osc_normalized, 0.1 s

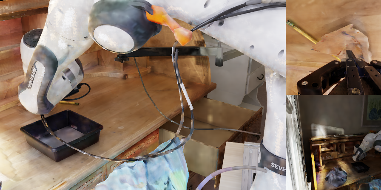R 736 -275 221, 36 -52 -77, 61 76 -23, 0. Camera 108 661 715, 26 -88 -40, -96 -28 0

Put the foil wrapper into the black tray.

[-0.001, -0.003, -0.008, 0.000, 0.000, 0.000, 1.00]
